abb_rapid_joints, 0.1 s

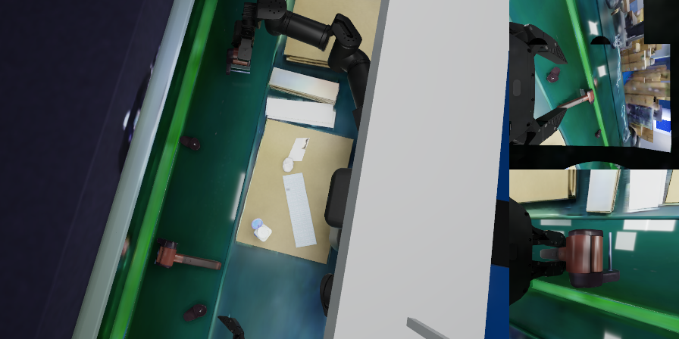R joints -57 -69 50 -59 23 -16 81, 511 -615 109, 14 -18 -97, 99 11 12, 31. L joints 33 45 68 -134 44 67 -46, 374 454 242, 75 -31 -59, -37 -93 1, 108. Camera 297 104 1308, 4 -17 -98, -98 -22 0
T_ROB_R: MoveAbsJ [-57.3,-68.8,50.3,-59.3,23.2,-16.1,80.7], vmax, fine, tool0;
T_ROB_R: g_MoveTo 30.7;
T_ROB_L: MoveAbsJ [33.2,44.8,68.2,-133.5,44.2,66.7,-46.5], vmax, fine, tool0;
T_ROB_L: g_MoveTo 107.8;

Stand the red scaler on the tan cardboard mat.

T_ROB_R: MoveAbsJ [-53.6,-72.1,49.0,-66.4,18.5,-9.2,81.0], vmax, fine, tool0;
T_ROB_R: g_MoveTo 0.0;
